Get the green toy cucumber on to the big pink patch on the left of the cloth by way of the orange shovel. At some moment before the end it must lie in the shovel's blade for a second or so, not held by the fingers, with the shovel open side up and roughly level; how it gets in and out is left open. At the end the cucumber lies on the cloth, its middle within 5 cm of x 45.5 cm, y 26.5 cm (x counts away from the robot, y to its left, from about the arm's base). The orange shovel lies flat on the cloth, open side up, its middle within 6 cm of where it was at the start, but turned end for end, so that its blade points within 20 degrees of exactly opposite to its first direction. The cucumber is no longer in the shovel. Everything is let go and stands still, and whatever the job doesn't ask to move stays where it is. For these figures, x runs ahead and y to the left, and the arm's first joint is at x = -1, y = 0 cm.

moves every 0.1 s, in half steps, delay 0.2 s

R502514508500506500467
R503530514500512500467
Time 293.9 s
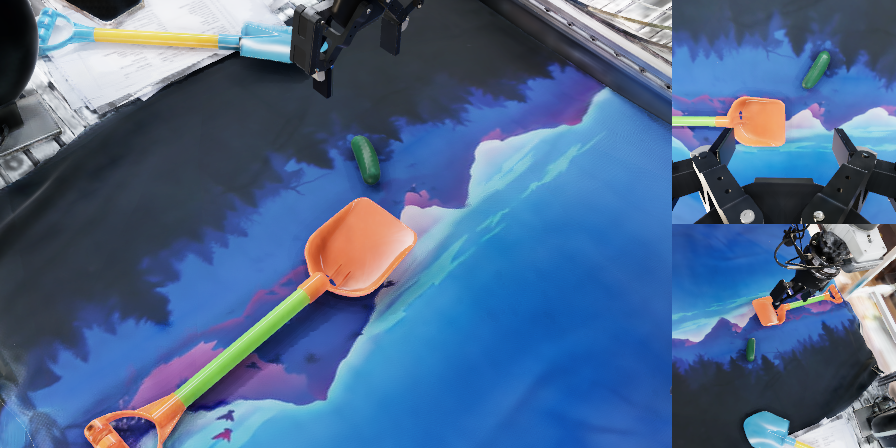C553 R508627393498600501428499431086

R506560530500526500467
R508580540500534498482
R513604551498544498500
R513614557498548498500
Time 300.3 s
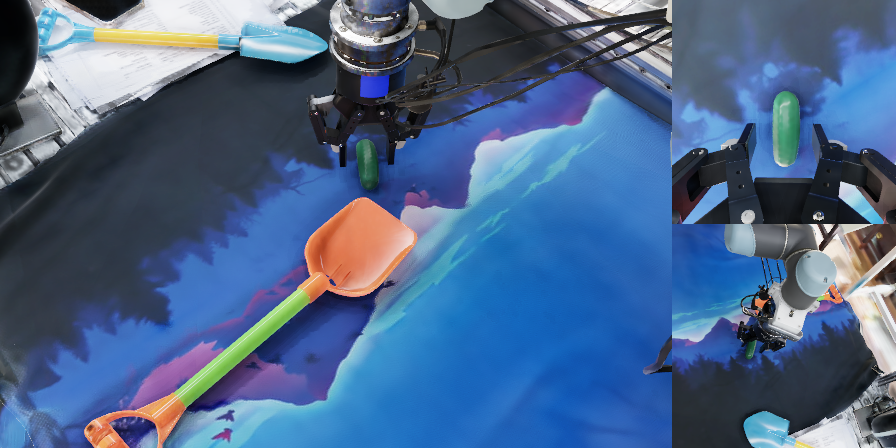C553 R513674408500600500400500491053

R500504500500500500460
R500502500500500500461
R500502500500500500475
R500502500500500500475
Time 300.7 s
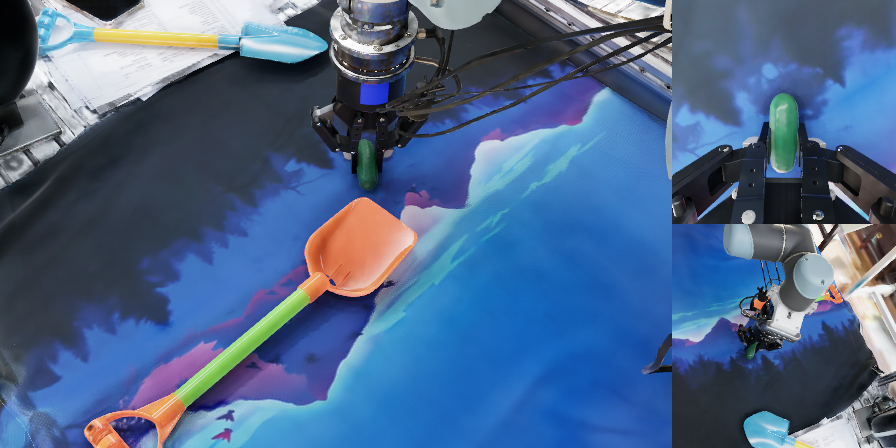C553 R513676407500600500400500491025

R500484500500500500475
R500466500
R500430496506512498490
R498406492512526495490
R494418458520546493490
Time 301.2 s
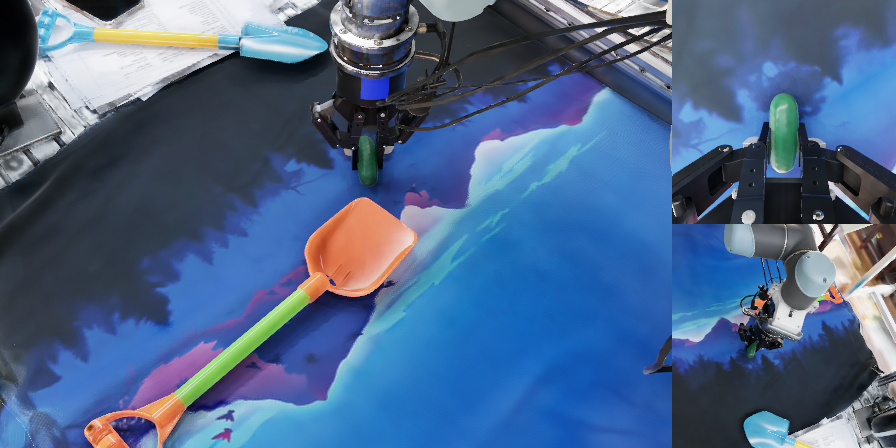C553 R513673407501600500400501492025

R490444430526556491490
R484478391533570488490
R481492375537578486490
R481502369537580486490
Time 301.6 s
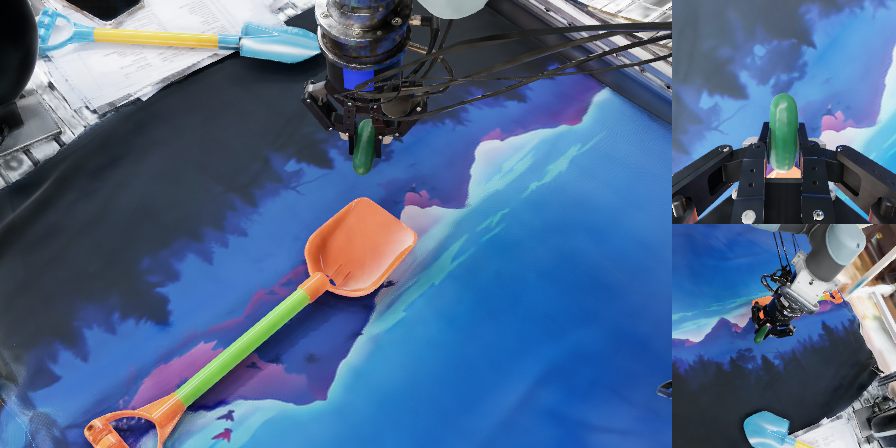C553 R512660399507599511402505520025

R484502381535574488490
R489502410526554491490
R493502436518538495490
R498502470506516498490
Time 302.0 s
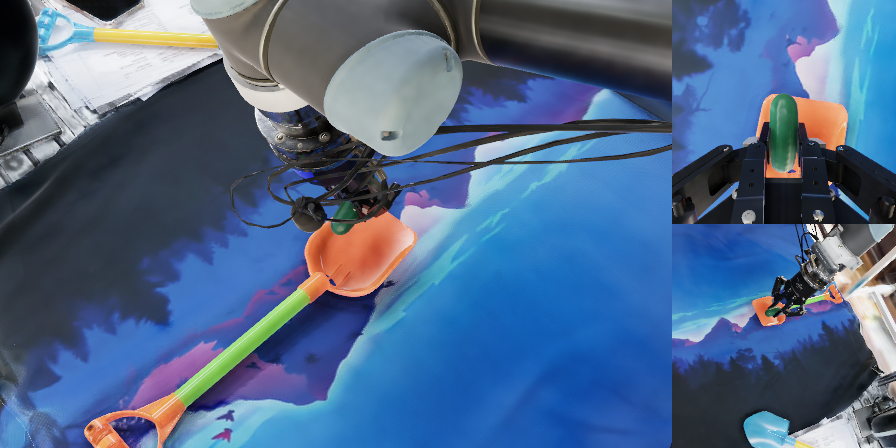C553 R509660377524593526423503563025

R497498488504506500490
hold
hold
hold
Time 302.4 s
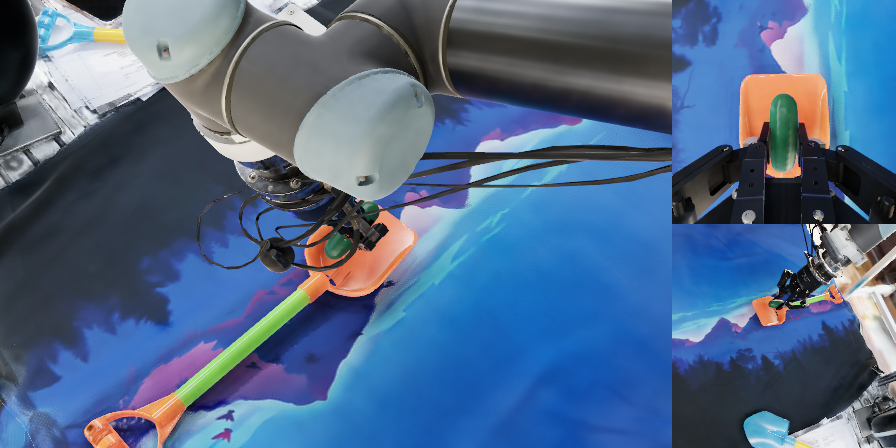C553 R508661371529592528431500572025

hold
R500512500
R500528502500502498490
R500540502
R500542502
R500534500
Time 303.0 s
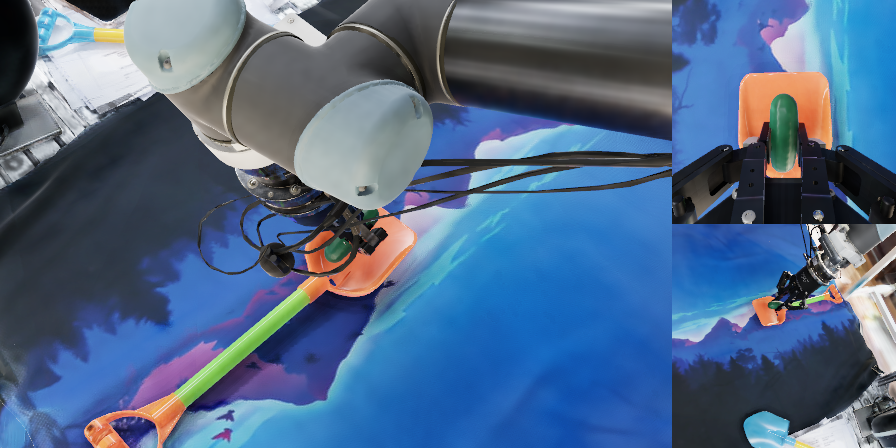C553 R508664371529591528431500572025

R500528500
R500516500500500500520
R500510500500500500520
R500504500500500500520
